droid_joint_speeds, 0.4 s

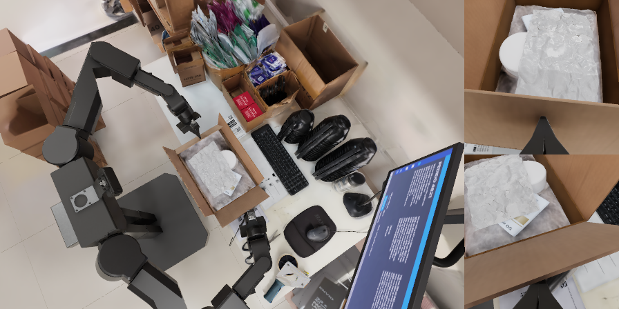R joints -59 64 68 -81 -67 57 25, 439 -276 187, 22 75 -62, 96 -29 -1, 0. L joints 92 -48 -110 100 77 -28 -23, 420 107 202, 11 -70 -70, -99 -15 -1, 0. Camera 347 -304 1331, 13 23 -96, 87 -50 0

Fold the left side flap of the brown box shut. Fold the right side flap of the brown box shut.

[-0.05, -0.15, 0.07, -0.42, -0.18, -0.55, 0.26, 1.00, -0.27, 0.23, -0.01, -0.08, -0.19, 0.23, 0.15, 1.00]
